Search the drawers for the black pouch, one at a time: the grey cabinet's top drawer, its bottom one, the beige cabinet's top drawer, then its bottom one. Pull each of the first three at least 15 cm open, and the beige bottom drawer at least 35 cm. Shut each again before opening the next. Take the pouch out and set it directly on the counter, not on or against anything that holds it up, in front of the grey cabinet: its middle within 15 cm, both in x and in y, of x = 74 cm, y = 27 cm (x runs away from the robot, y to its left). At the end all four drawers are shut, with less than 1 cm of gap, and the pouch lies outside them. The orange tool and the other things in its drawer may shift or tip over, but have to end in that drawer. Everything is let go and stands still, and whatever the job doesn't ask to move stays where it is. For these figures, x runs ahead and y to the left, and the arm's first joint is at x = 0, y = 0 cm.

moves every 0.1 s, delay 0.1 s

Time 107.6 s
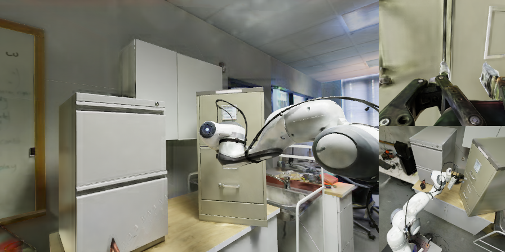C499 R544526508530531590492595470047e594512353

R502502481499500498533
R502509487498500498524
R502510490498500498516
R501508491498499499507
R501505491
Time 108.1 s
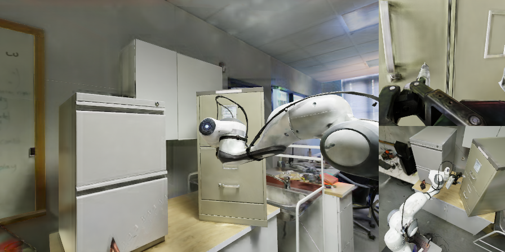C499 R544523503530530590493595470089e595510349

R501501493
R501500495
hold
hold
R500501503
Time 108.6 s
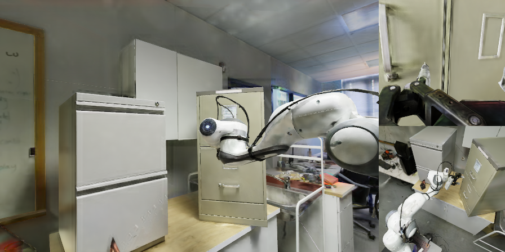C499 R544524501530531590493595469088e596509347

R499500503
R498500503
R497500503
R497500503
R498500503
